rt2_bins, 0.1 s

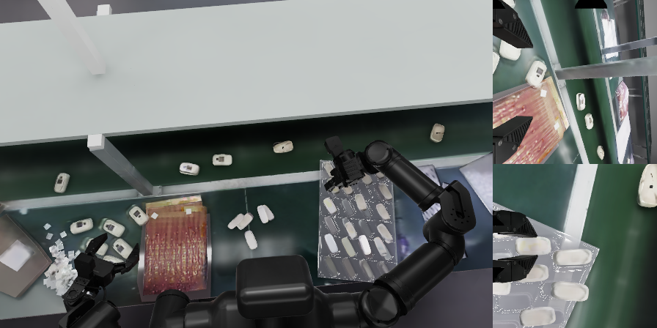R 404 -314 52, 0 0 -100, 24 -97 0, 30. L 271 448 127, 77 -30 -56, -37 -93 -3, 108. Camera 77 42 1265, 35 -2 -94, -9 -100 -1

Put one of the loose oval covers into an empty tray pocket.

0 128 128 124 128 128 129 208 128 128 128 128 128 128 0
